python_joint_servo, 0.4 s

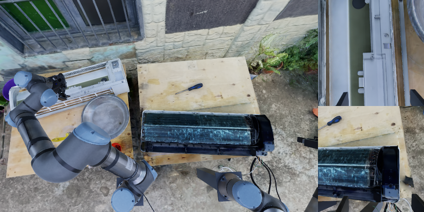R joints -123 -61 -106 -94 111 -28, 244 -504 411, 33 22 -92, -1 -97 -23, 87. L joints -43 -123 -79 -66 77 122, 625 680 130, 19 -13 -97, -95 -26 -15, 88. Camera 214 119 1143, 27 -1 -96, -5 -100 0
right.servo_j([-2.140, -1.062, -1.844, -1.641, 1.938, -0.495])
right.gripper.move(0.087)
left.servo_j([-0.757, -2.144, -1.382, -1.152, 1.339, 2.123])
left.gripper.move(0.088)

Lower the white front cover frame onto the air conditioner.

left.servo_j([-0.779, -2.224, -1.442, -1.010, 1.340, 2.099])
